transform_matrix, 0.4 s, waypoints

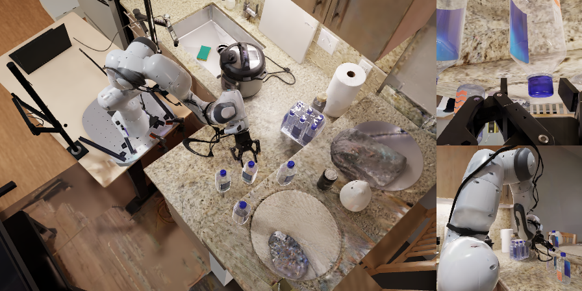R 149 -660 325, -38 -67 -64, 88 -47 -2, 64. Camera -447 -997 1784, 35 31 -89, 67 -74 0
matrix: 0.290 0.880 -0.375 0.149 0.575 -0.474 -0.667 -0.660 -0.765 -0.022 -0.644 0.325; gripper: 0.064

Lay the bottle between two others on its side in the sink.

matrix: 0.315 0.873 -0.372 0.153 0.559 -0.487 -0.671 -0.668 -0.767 0.004 -0.642 0.321; gripper: 0.003
